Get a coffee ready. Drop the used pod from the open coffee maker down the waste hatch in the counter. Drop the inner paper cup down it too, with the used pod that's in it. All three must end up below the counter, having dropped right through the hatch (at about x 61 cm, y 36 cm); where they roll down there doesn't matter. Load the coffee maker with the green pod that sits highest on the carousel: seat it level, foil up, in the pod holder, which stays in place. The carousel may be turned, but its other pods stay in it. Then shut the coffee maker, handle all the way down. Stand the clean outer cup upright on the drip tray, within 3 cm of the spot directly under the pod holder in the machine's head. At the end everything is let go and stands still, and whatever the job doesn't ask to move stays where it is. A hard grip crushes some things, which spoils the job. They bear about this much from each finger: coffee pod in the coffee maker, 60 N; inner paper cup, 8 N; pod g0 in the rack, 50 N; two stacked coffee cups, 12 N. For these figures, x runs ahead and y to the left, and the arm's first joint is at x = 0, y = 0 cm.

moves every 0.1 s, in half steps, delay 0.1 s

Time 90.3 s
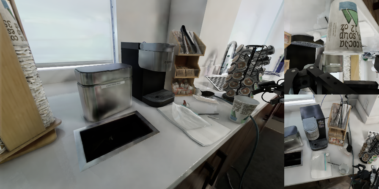C525 R626554361412546506494501400088e646437282

R485594504
R487568504
R481546505
R474528508
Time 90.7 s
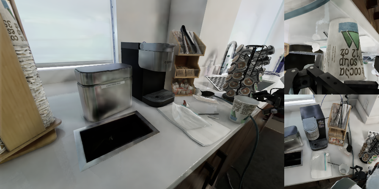C525 R624566361412548505495500400088e637441295

R468514509
R466508507
R469506503
R477506502
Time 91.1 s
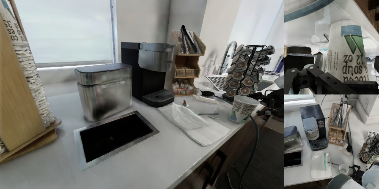C525 R620568362412547504496500400088e635442298

R480508499
R480508499
R478508496e517492483
R476510496e520490479
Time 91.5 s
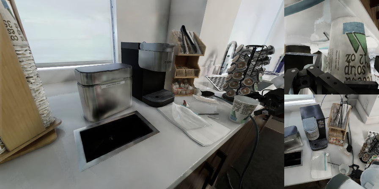C525 R617568362412547503497500400088e634442298

R478506496
R486500498500506500500
R492494499500508500500
R498494500500508500500
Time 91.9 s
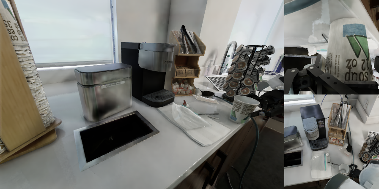C525 R614569362412547502498500400088e634442299

R498494498500508500500
R496494497500508500494
R496494497500506500494
R496494497500506500495
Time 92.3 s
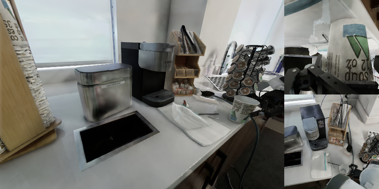C525 R614569362412547503497500400084e635442298

R498492500
R498494500
hold
hold
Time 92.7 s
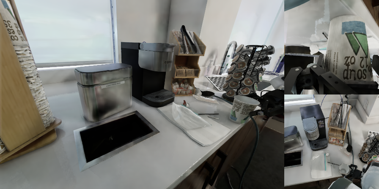C525 R614568361412547505494501400082e637441296

R500504500
R500506500
R502506500
R502506500
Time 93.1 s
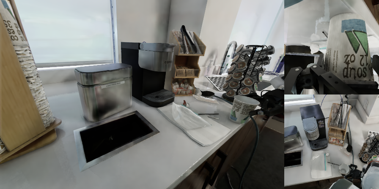C525 R614568361412547505494500400082e637440295

R502506500
R502506500
R502506500
R502506500
R502504500
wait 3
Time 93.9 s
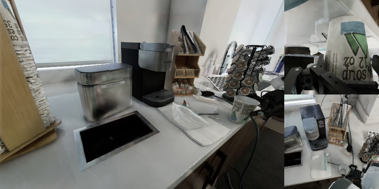C525 R614569361412547505494499400082e637441295

hold
hold
hold
R498484500
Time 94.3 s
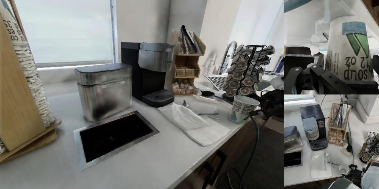C525 R614569362412547505494500400082e637441295

R498468500
R498446498
R501426496
R503400494
R503380492
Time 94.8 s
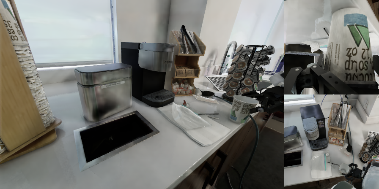C525 R614564362412548504495499400082e639439291

R502402490
R498430488
R499464482
R499488480
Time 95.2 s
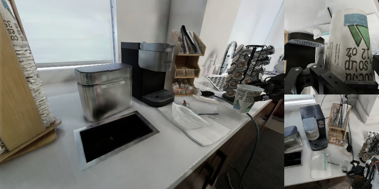C525 R614551364412547505495500400082e646436279

R499498480
R501500482
R502496486
R501492492
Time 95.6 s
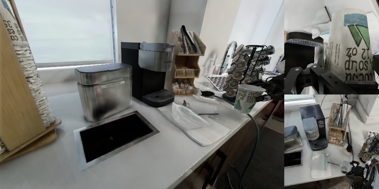C525 R614552362412548504495499400082e648436277

R501492496
R500494500
hold
hold
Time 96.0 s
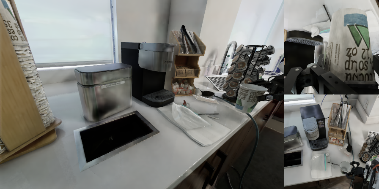C525 R614550361412547505494500400082e649436274

R500504502
R500506502
R500504502
R502504500
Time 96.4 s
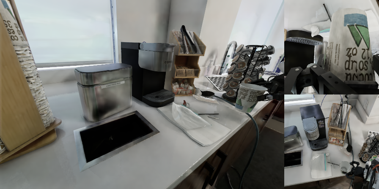C525 R614550361412547505494500400082e650436274

R502504500
R502504500
R502504500
R502504500
R502504500
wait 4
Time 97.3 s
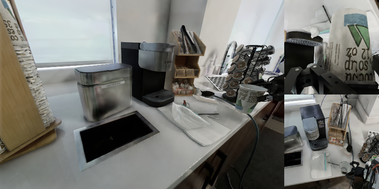C525 R614551361412547505494499400082e649436274

hold
R484498512
R466498519
R440498531500502500500
R418500541500506500500
R427502537500506500500
R425504538498506500500
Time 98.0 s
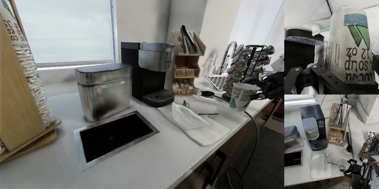C525 R607550364412547505495500400082e648436276

R422502542498508500500
R428500543500508500500
R419502545500508500500
R415502547498508502500
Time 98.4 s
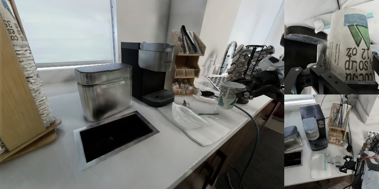C525 R596550369412548506493500400082e644436278

R422504544498508502500
R419506545498508500500
R417506549498508500500
R423506546498508500500
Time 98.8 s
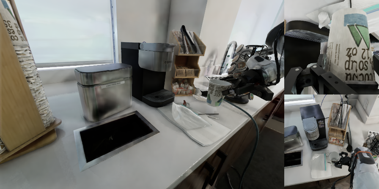C525 R585550374412547508491500400082e640436282

R419506545498508500500
R415506549498508500500
R422506544498508500500
R417506547498508500500
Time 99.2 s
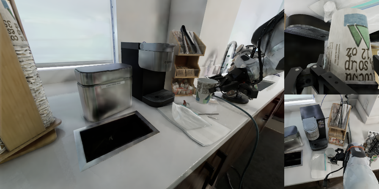C525 R573550379412547510489500401082e634437285

R415508549498508500500
R421508546498508500500
R419508547498508500500
R415508549498510500500
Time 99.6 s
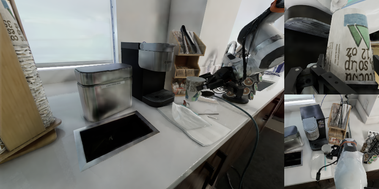C525 R561550384413547511488500401082e627439289

R421508546498508500500
R417510547498508500500
R413510548498508500500
R421510546498510500500
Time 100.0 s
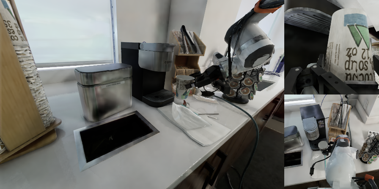C525 R550550389413547513486500401082e621441292

R420510543498508500500
R420510541498508500500
R423510538498508500500
R425510534498508502500
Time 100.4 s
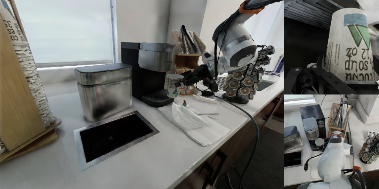C525 R539550394413548514484500401082e614444295

R428512531498506502500
R430512529498506502500
R433512527498506500500
R435512526498506500500
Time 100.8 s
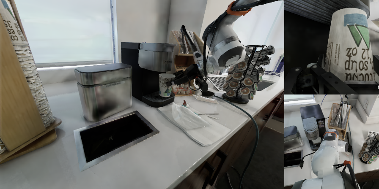C525 R529551397413548514484500401082e609447297

R448510520498506502500
R459516517498506502500
R467520515498506502500
R478518513498506502500
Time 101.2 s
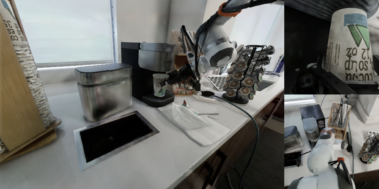C525 R522552398414548514484500401082e605449298

R482520509500506502500
R487522506500506502500
R491522505500506502500
R491524505
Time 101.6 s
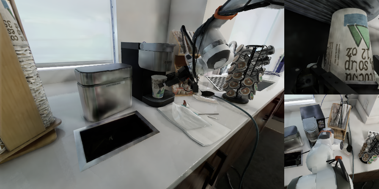C525 R521554399414548514483499401082e603451299

R493524503
R491524503
R493520503
R493516503
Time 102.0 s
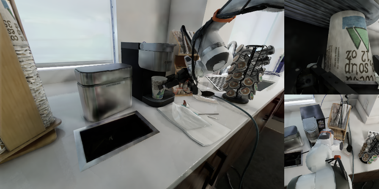C525 R521557398414549514482498402082e602451300

R493510505
R493506505504502503507
R493504505504502503507
R493504505504502503505
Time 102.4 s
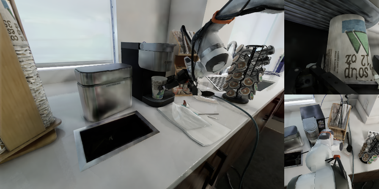C525 R521558398414549515482498402086e602452300

R495506505
R497506504
R499504504
R501500504
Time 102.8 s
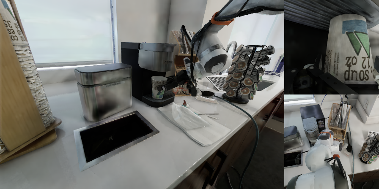C525 R520559398414548516482499402088e601452301

R502498502
hold
hold
hold
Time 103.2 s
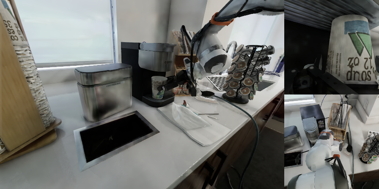C525 R520559399414548516481500402088e601453301

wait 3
R509500493
R516502488
R531502485
R541502483
R552496480
R557490477
R565480474
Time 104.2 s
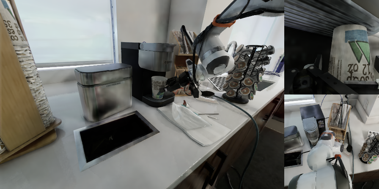C525 R524561399414549517480500402088e603452301

R570472469
R585454465497496504500
R596438461497494504500
R599406456497494506500
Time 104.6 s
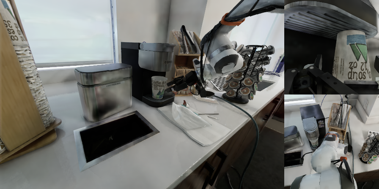C525 R534559400415549520478501402088e607449299

R600380450497494506500
R569400451495494507500
R540430452493494507500
R518468454491494505500
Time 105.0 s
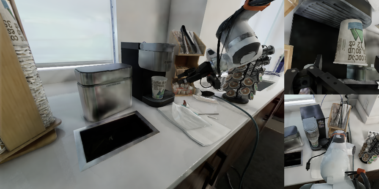C525 R547546399415548521479504402088e618442294

R507494461489494502500
R504504466488494500500
R503502470490496500500
R502496478492496501500
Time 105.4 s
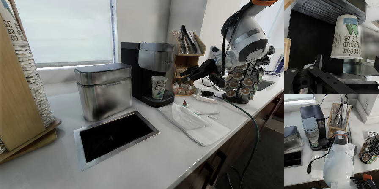C525 R548544396414548519480503402088e621441291

R501492484495498503500
R501490492
R503494496
hold
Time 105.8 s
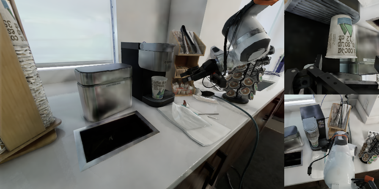C525 R548544393414547517481500402088e622440290

hold
hold
hold
hold
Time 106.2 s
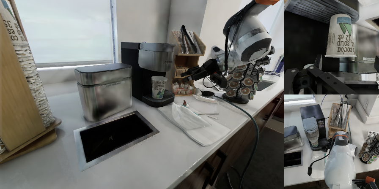C525 R548543393413547517481500402088e622440290

hold
hold
hold
hold
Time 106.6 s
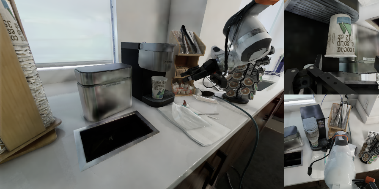C525 R548543393413547517481500402088e622440290

hold
hold
hold
hold
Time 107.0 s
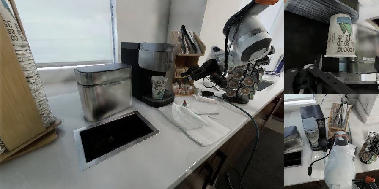C525 R548543393413547517481500402088e622440290

hold
hold
hold
hold
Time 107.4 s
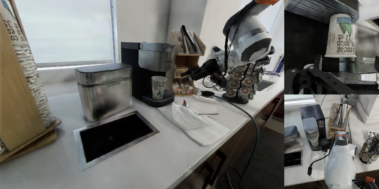C525 R548543393413547517481500402088e622440290

done
